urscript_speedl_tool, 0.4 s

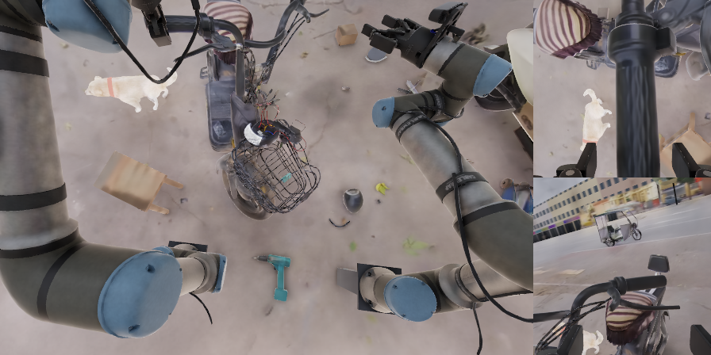R 263 467 589, -65 11 75, 75 23 62, 88. L -248 361 481, -21 88 42, 22 46 -86, 64. Camera 1457, -4 95 32, 100 5 0

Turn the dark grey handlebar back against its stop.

speedl(in_tool([0.000, 0.000, 0.000, 0.00, 0.00, 0.00]), a=5) # right
rq_move(0) # right
speedl(in_tool([-0.003, 0.000, -0.037, 0.00, -0.01, -0.01]), a=5) # left
rq_move(54) # left
